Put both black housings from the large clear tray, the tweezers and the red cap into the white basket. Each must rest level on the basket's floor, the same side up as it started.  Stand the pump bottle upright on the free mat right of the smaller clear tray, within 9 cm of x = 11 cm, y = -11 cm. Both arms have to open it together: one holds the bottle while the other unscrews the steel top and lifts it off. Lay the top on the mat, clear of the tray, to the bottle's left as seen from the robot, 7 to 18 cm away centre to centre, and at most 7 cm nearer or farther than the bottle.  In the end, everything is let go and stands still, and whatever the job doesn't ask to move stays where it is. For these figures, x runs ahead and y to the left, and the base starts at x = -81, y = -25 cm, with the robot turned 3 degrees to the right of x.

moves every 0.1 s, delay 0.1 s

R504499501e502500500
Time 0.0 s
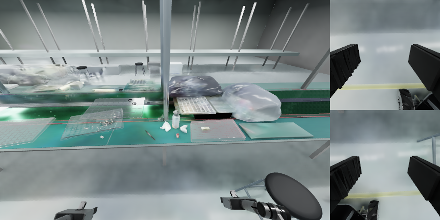C534 R599720319500592538600500499072e603631221 L383723308498591543600502500072e384628209 E500535

R509496504501502501500e506500501
R523493506502504500500e514499501
R538488509502505499500e522498501
R550482511503507498500e530496502
R559476514504508498500e537493502
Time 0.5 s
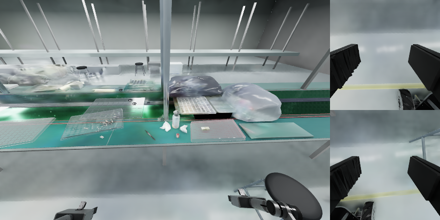C534 R614717321505592540600497494072e611630222 L383724308498591542600502500072e384628209 E500535

R566469515505507497500e542489503
R570459519506507497500e547485503
R571450522507506497500e550479505
R567440525508505497500e553474507
R561431527508504497500e554467509
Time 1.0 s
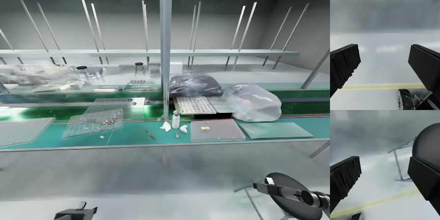C534 R652695331516587547598492480072e636621224 L383724307498591542600502500072e384628209 E500535

R552423531508501497500e554461512
R538417533508499497500e551455515
R522413535508497497500e548449518
R505413536507493498500e543444522
R487415534505491499500e536440526
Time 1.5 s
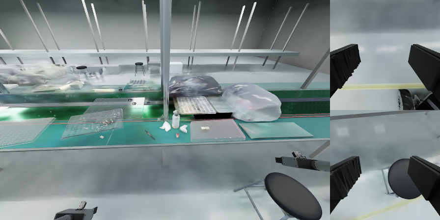C534 R674650348520578560598490481072e663597233 L383724307498591542600502500072e384628209 E500535

R469421532503490499500e529438531
R453428529501487499500e521437535
R439439521499485500500e513438537
R427451513497484501500e504440539
R420464504494484500500e496443542
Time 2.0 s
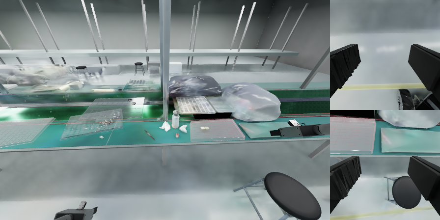C534 R650611363506576564599489504072e675563251 L383724307498591542600502500072e384628209 E500535

R416475494492484499500e489447543
R415484486490483499500e483452543
R418496476488484499500e478459542
R425503468488486499500e475465538
R432505463487486498500e472470536
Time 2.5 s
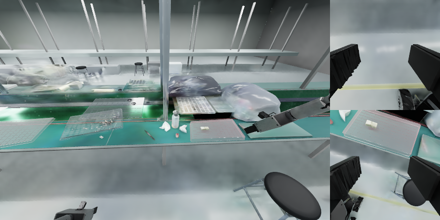C534 R605601356490587548593491536072e667537274 L383724307498591542600502500072e384628209 E500535

R440509460487487498500e471476533
R449510460488489498500e472481529
R459510461489491497500e474486525
R467509465490492498500e477490520
R476508471492494498500e482493515
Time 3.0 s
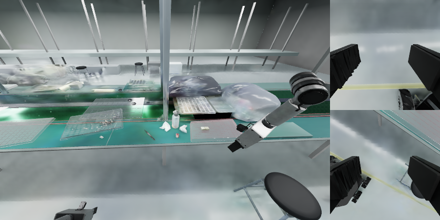C534 R577607334487596525582497557072e653526290 L383724307498591542600502500072e384628209 E500535

R484505479495496499500e487495510
R491503488497498500500e494497504
R497501495e498499501
R499499499
hold
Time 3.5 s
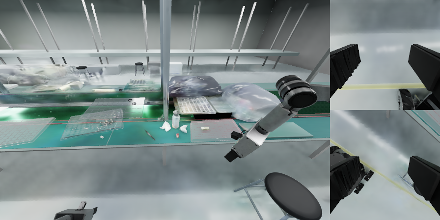C534 R571609327488598517578499562072e647523294 L383724307498591542600502500072e384628210 E500535

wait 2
L517485523504503497500e500503508
L564442577515510490500e501510530
L617385620528519482500e504515554
L579419576519514488500e503509537
L588397559520518487500e504506543
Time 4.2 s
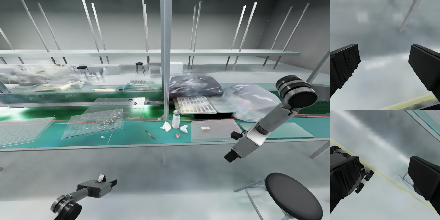C534 R571609326488598517579499562072e647523295 L414695339521576561598487482072e384631223 E500535

L570418542515514490500e503504533
L582392531519518488500e505502541
L561420518514514491500e503501529
L559414507516515492500e504499532
L557419498514516493500e503498530
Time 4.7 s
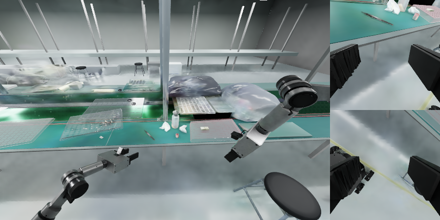C534 R571609326488598517579499562072e647523294 L453646356554548569584480449072e386633240 E500535

L526460499507507497500e502499516
L504493500
hold
hold
hold
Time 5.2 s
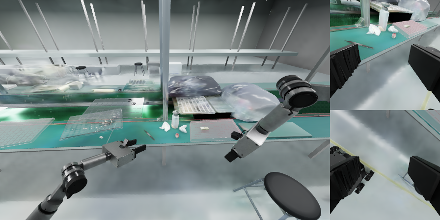C534 R571609326488598517579499562072e647523294 L463630356563539568577482439072e387633248 E500535

B503503501
B507507501
B510511501
B512513502
B513514502
B513514502
B513514502
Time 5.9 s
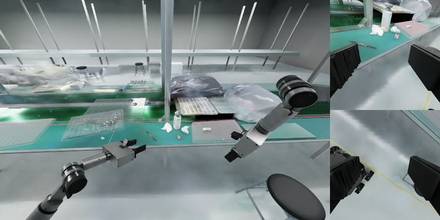C534 R571609326488598517579499562072e647523294 L463630356563539568577482439072e387633247 E500535

B513514502
B513514502
B513514502
B513514502
B513514501
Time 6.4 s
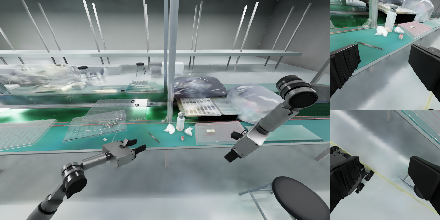C534 R571609326488598517579499562072e647523294 L463630356563539568577482439072e387633247 E500535

B513514501
B513514502
B513515502
B513515502
B513515502
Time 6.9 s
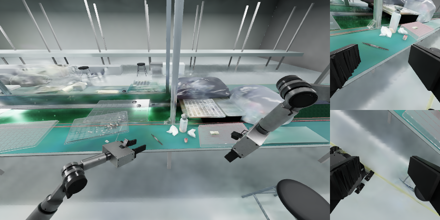C534 R571609326488598517579499562072e647523294 L463630356563539568577482439072e387633247 E500535

B513514501
B513514501
B512514502
B512514502
B513514502
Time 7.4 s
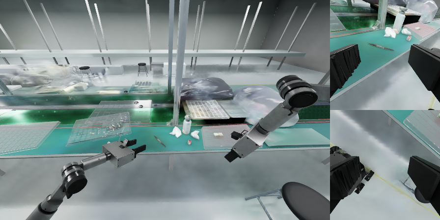C534 R571609326488598517579499562072e647523294 L463630356563539568577482439072e387633247 E500535

B513514502
B513514502
B513514501
B513514501
B513514502
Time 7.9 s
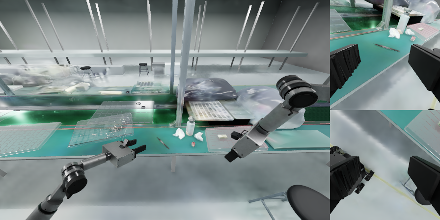C534 R571609326488598517579499562072e647523294 L463630356563539568577482439072e387633247 E500535

B513514502
B513514502
B513514502
B513514501
B513514501
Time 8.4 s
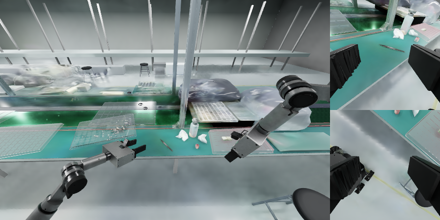C534 R571609326488598517579499562072e647523294 L463630356563539568577482439072e387633247 E500535

B513514502
B513514502
B513514502
B513514502
B513514502
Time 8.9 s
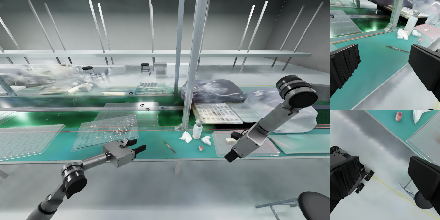C534 R571609326488598517579499562072e647523294 L463630356563539568577482439072e387633247 E500535

B513514501
B513514501
B513514502
B512514502
B512514502
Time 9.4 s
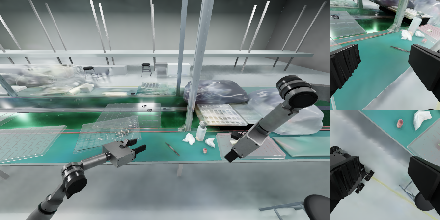C534 R571609326488598517579499562072e647523294 L463630356563539568577482439072e387633247 E500535

B513514502
B513514501
B513514501
B513515502
B513515502
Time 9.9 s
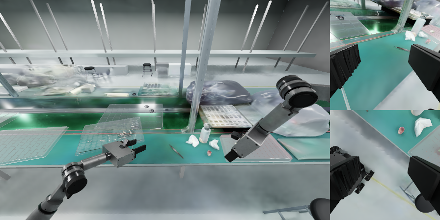C534 R571609326488598517579499562072e647523294 L463630356563539568577482439072e387633247 E500535

B513515502
B513514502
B513514502
B513514501
B513514501
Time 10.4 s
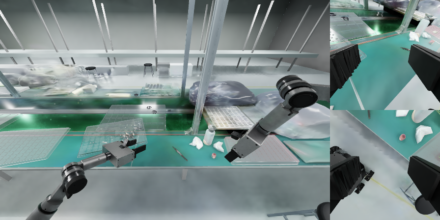C534 R571609326488598517579499562072e647523294 L463630356563539568577482439072e387633247 E500535

B513514502
B513514502
B513514502
B513514502
B513514501
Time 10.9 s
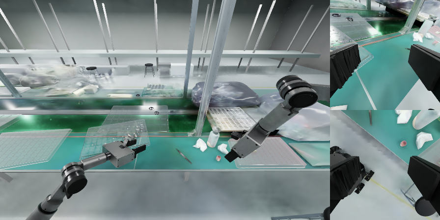C534 R571609326488598517579499562072e647523294 L463630356563539568577482439072e387633247 E500535

B513514501
B513514501
B513514502
B513514502
B513514502
